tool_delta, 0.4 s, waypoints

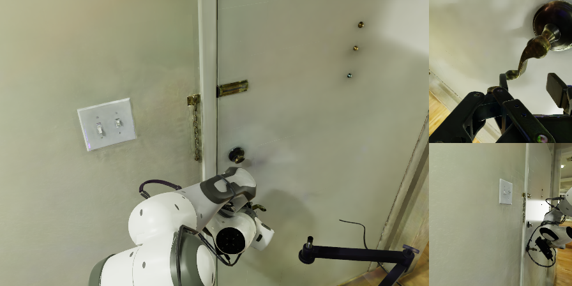R 116 949 885, 23 56 79, -27 -75 61, 46. Camera 1146, 0 60 80, 100 0 0

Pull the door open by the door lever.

R501499553500500500501
